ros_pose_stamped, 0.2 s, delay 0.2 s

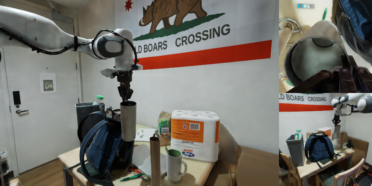R 679 -120 438, 8 11 -99, 28 95 13, 4. Camera 220 -627 567, 74 66 -11, 66 -75 -2
pose: {position: {x: 0.6791, y: -0.1201, z: 0.4383}, orientation: {x: 0.143, y: 0.987, z: 0.059, w: 0.033}}
gripper: {position: 0.0043}

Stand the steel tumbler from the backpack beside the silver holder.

pose: {position: {x: 0.6852, y: -0.1252, z: 0.3189}, orientation: {x: 0.031, y: 0.999, z: -0.013, w: 0.001}}
gripper: {position: 0.0000}
